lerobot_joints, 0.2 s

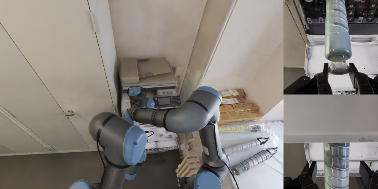R joints -46 -119 -99 -52 90 41, 531 32 50, 0 0 -100, 4 -100 0, 70. L joints -125 -122 -146 36 116 -29, 367 24 21, 70 3 -71, 4 -100 0, 36. Camera -106 16 983, 69 -3 -72, -5 -100 0
{"right_j1.pos": -45.6, "right_j2.pos": -118.9, "right_j3.pos": -98.9, "right_j4.pos": -52.1, "right_j5.pos": 90.3, "right_j6.pos": 41.2, "right_grip.pos": 80, "left_j1.pos": -125.3, "left_j2.pos": -121.9, "left_j3.pos": -146.4, "left_j4.pos": 36.3, "left_j5.pos": 115.8, "left_j6.pos": -29.4, "left_grip.pos": 41}

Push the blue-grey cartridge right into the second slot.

{"right_j1.pos": -45.5, "right_j2.pos": -118.4, "right_j3.pos": -98.8, "right_j4.pos": -52.5, "right_j5.pos": 90.3, "right_j6.pos": 41.4, "right_grip.pos": 80, "left_j1.pos": -125.3, "left_j2.pos": -121.9, "left_j3.pos": -146.4, "left_j4.pos": 36.3, "left_j5.pos": 115.8, "left_j6.pos": -29.4, "left_grip.pos": 1}
